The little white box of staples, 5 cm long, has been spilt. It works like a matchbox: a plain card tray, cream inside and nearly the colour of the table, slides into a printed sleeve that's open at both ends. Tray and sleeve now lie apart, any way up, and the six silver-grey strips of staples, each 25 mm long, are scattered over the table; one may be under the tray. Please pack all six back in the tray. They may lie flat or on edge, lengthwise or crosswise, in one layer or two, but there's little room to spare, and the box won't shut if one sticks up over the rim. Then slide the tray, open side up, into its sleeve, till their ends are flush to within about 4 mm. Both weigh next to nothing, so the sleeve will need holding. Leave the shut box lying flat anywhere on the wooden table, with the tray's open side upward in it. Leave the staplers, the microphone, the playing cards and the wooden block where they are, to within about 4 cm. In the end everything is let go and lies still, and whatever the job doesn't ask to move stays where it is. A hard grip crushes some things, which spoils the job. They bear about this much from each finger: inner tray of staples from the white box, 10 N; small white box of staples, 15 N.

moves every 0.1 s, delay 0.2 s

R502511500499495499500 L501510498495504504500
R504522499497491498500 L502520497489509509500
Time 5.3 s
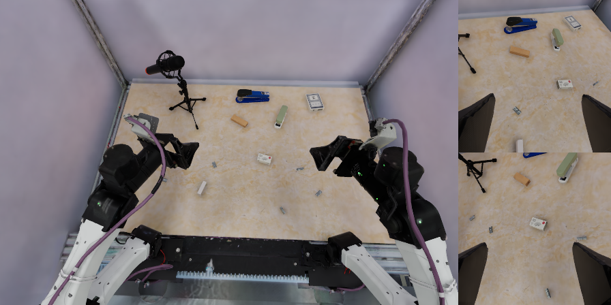C562 R564649332473535590591539513089 L467647342551515584584473453089

R506534499496485496500 L504529495484512513500
R502537497496479496500 L506529493483516515500
R496538494497474496500 L510525488485519516500
R493536494498472496500 L509523485487519516500
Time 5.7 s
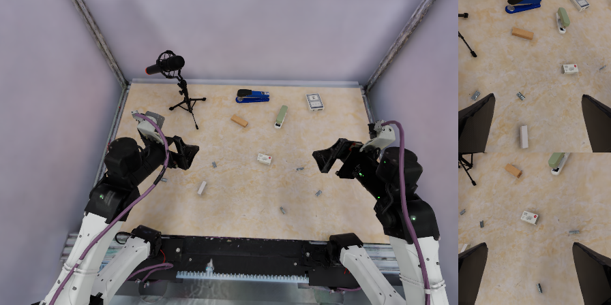C562 R568656333472540587592538512089 L467655343553530579585474453089

R490526495499476497500 L507513486492516512500
R491523495499478497500 L506510487493515511500
R493520495499481498500 L505507489494513509500
R495521495499483498500 L506507491494513509500
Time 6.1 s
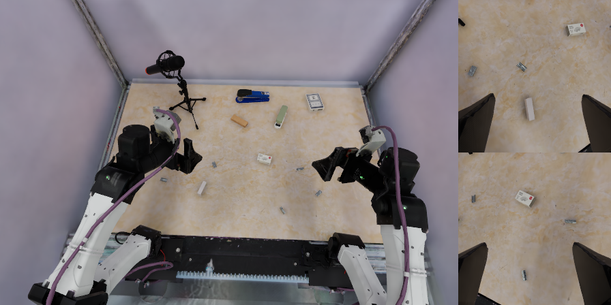C562 R570667332459545579590535526089 L468665341556551565582478447089

R496520495498486499500 L506505492496511507500
R495517495498487499500 L507503491497511506500
R496513495499489499500 L507500492498510505500
R496511496499490500500 L506498494498509505500
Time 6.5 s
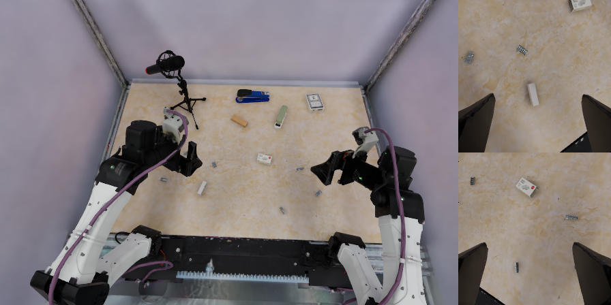C562 R569673332451548573587533537089 L468671339555562556579481442089

R497512496499492500500 L506498495498509505500
R497512495498492501500 L505499495498508505500
R497512495498492501500 L505499495498508505500
R497510495498493501500 L504497496499507504500
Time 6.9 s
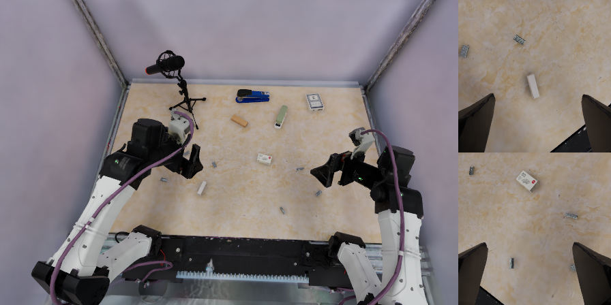C562 R570675332447549569585532542089 L469674338555567549577482439089

R496507496498494501500 L503494498501505503500
R495505495498495502500 L502491499502504502500
R495503496499496502500 L502490499503503501500
R495502496499497502500 L502489500503503500500
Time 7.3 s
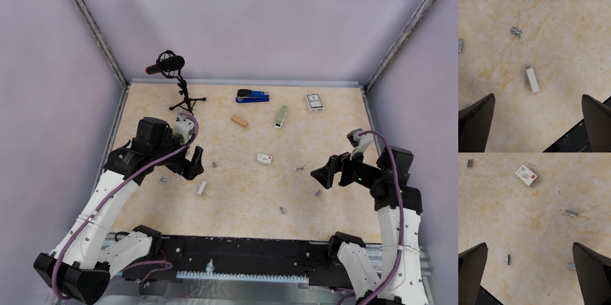C562 R570678331446550567584531545089 L469676337554571544575483436089

R495502496499497502500 L503490500503503500500
R496502496498498502500 L502491501503502500500
R497502497 L502494500
R498502498 L501498500
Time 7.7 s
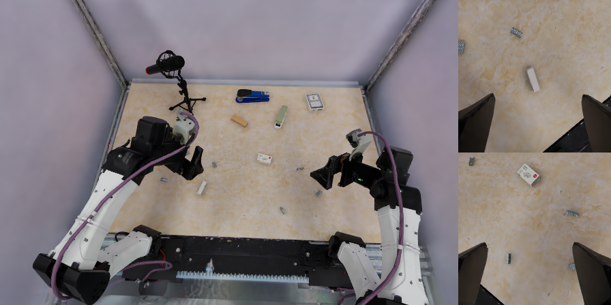C562 R570678331444550566583531546089 L470674337554571545574484435089

hold
hold
hold
hold
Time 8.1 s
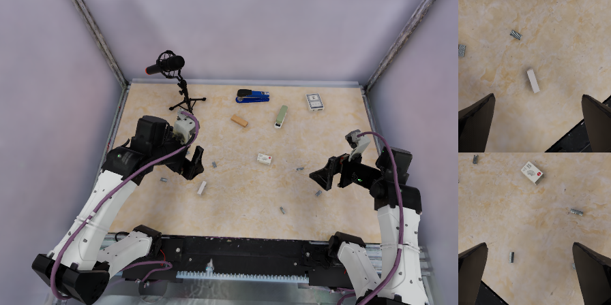C562 R569678330443550565582533547089 L470674337555571545574485434089

hold
R503511499497496495491 L501506498497507503500
R506523498495492490491 L502513497495514507500
R509533497492489484483 L504520495492520511500
R513537497492488480489 L505525492491523512500
R515538496493488477483 L505525488491525513500
R517537497494488475490 L504524487491525512500
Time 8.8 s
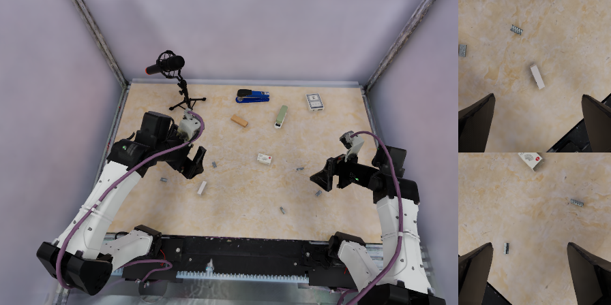C562 R570685330441558557580532550074 L470677338553577536568488427089

R519538497494488474483 L504523487492525513500
R520539497494488473489 L503523487492525513500
R521541496493489472490 L502524487493525515500
R521543496493490472500 L499524488494524516500
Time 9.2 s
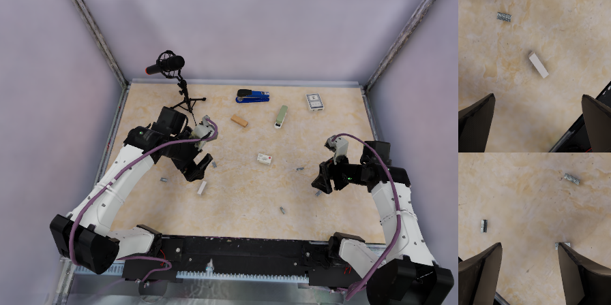C562 R572697329447573542578523558055 L472684336548586518551490414089

R521543498494491471500 L497525489496524517500
R521542501496492471500 L496525490496523518500
R519537505499494476500 L495524491497523518500
R517533507501497481500 L495524492498523519500
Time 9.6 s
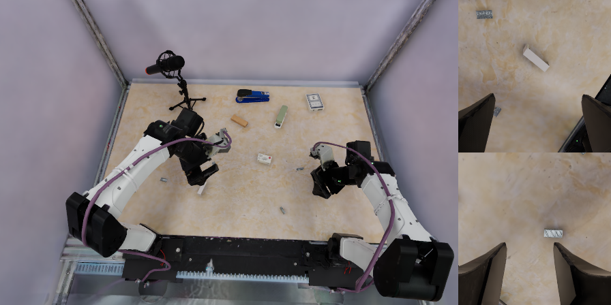C562 R575710326460588527574514565049 L474691334538592504530492405089

R515520510503499487500 L494524492499522519500
R511509511504500491500 L493524492500522519500
R508500511505500493500 L493524493501522519500
R506498508504500494500 L492525493501522520500
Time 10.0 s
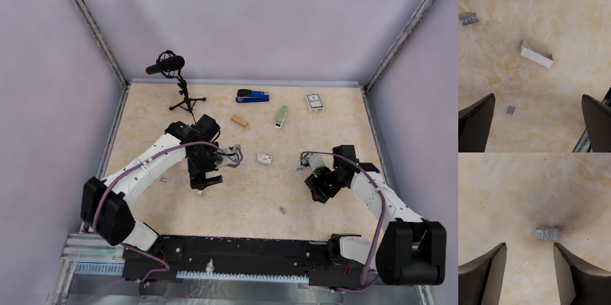C562 R578721324472594520572507569049 L475697332522597497508495400089

R505498506503500495500 L490528492502521521500
R505498505503500496500 L489530492502521521500
R505498504503500497500 L487530492503520521500
R503498504502500498500 L487528494504518519500
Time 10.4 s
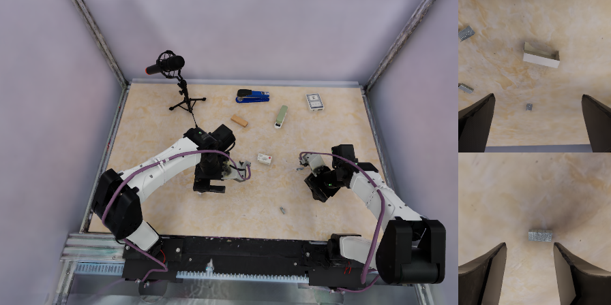C562 R579721326474594522572504569049 L477703331507600498486499401089

R502498502 L488524495504515516500
R501498501 L487520496502510513500
R500498501 L487518497501506510500
R499498501 L487517497500504508500
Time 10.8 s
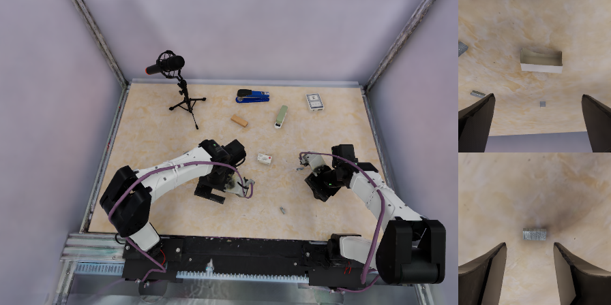C562 R580721326477594523572501569049 L477709330493600504468502405089

L487518494499503508500
L488518493498503507500
L488518492498503507500
L487515492498502507500
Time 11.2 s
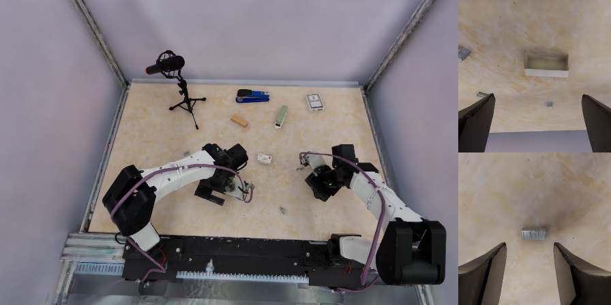C562 R580721327477594524572500569049 L477712331490599508464504407089

L487511492498501506500
L488509492497501506500
L487509492497500506500
L486509491496500506500
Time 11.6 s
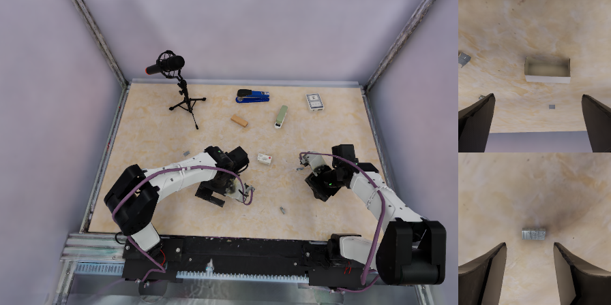C562 R580721327477594524572500569049 L477714332489599509462504408089

L486509491496500506500
L488507492497500505500
L491504495498500504500
L495501497
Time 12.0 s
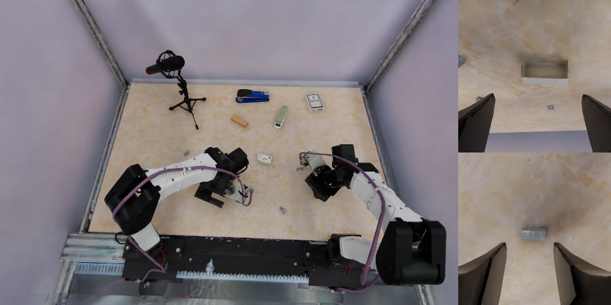C562 R580721327477594524572500569049 L476715331487599508461503408089

L497500498
L497500498
L498500498
hold
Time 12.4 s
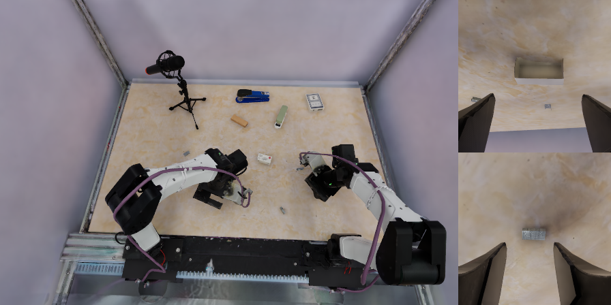C562 R580721327477594524572500569049 L474716330485599507461501408089

hold
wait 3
R500504501500501500500 L501507500
R500508502 L501513500
R500510503500502500500 L502517500
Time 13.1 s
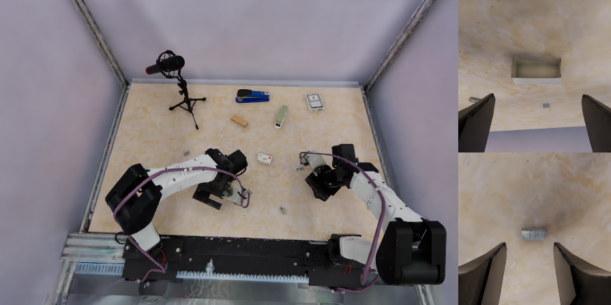C562 R580720327477594524572500569049 L474716330484598507461500408089

R500511503 L505515502
R500512501 L507513504
R500512500 L508511505502499497500
R501513498499503500500 L507511504502499497500
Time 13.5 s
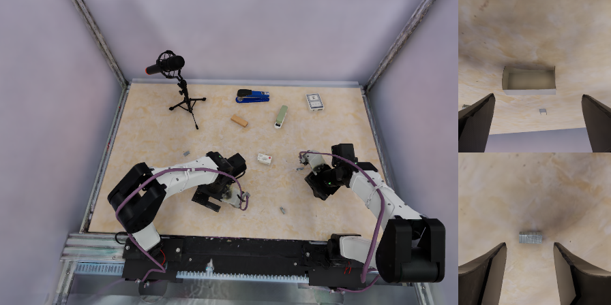C562 R580721328477594525573500569049 L472720328482598505461498408089

R501515496499503500500 L506511503
R501516495498503500500 L505511503
R501516494498503499500 L506511503
R501514495498502499500 L506509503
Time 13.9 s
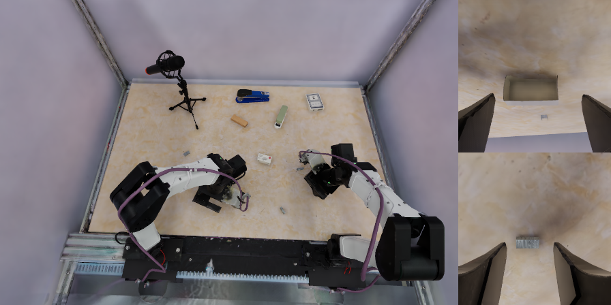C562 R580722329477594526573499568049 L473723329483598506461498408089

R501512495 L506506503
R502511495 L506503503
R503511495 L505502503
R503511494 L505502503
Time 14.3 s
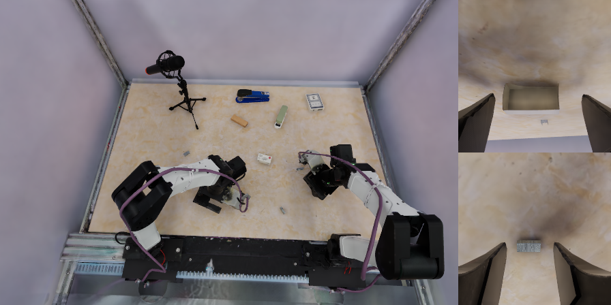C562 R579723329477593527574499568049 L473725329483598506461499408089

R503509494 L504502502
R503505497 L503501501
R502501500
R502501501
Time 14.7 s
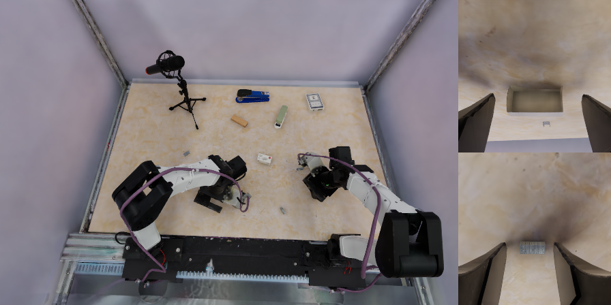C562 R579726328477594525574501567049 L474725329484599507461500408089

hold
hold
hold
hold
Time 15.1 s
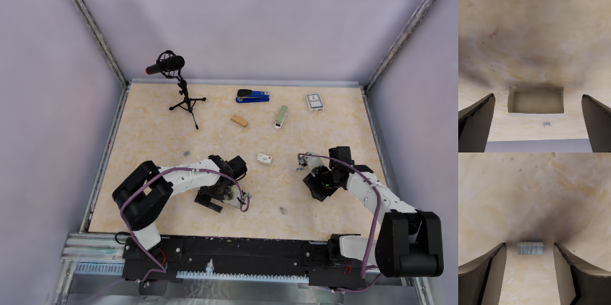C562 R580726328478594526575499567049 L474726330485599507461501408089

hold
L500500500500500501469
L500500500500500501469
L500499500500500500478
hold
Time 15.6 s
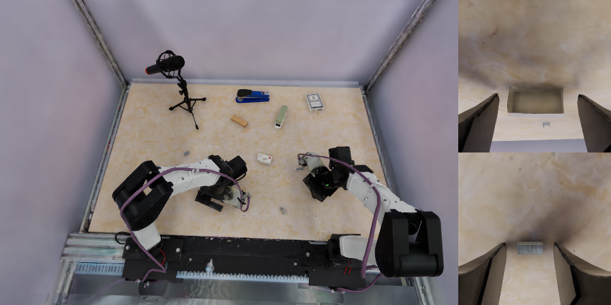C562 R580726328478594525575499567049 L474726329484599507462501408070

hold
L500498501
L500498501
L500498501500500500494
L500498501500500500494
L500498501500500500495
L500498501
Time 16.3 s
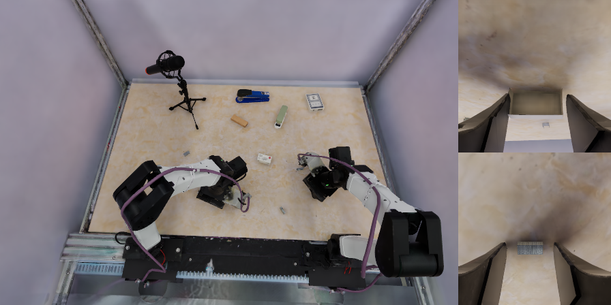C562 R580726328478594525575499567049 L474726329484598507462500408056

L501499502
L501499502
L501489503500498498500
L501481503499495496500
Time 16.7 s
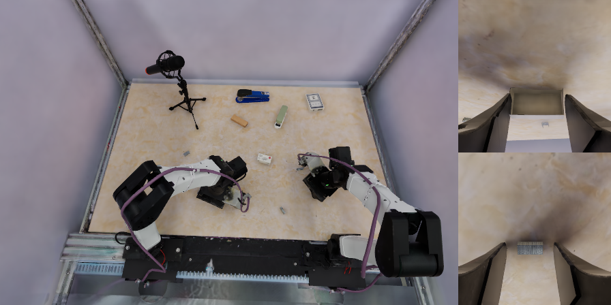C562 R580726328478594525575499567049 L474726329484598506462500408054

L504479503498489492500
L505480502497483487500
L507485500496479484500
L510489499496478482500
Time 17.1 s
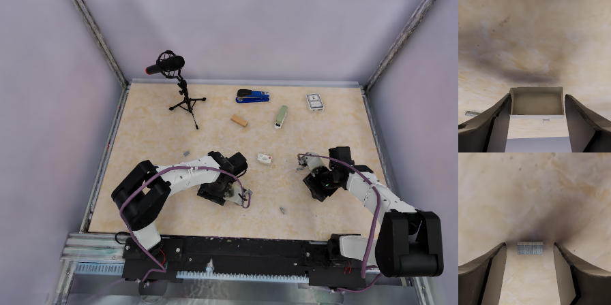C562 R580726328478594525575499567049 L475722331486599506466501406054

L514491499496478481500
L518492501497478480500
L521492504499477479500
L523493506501477478500
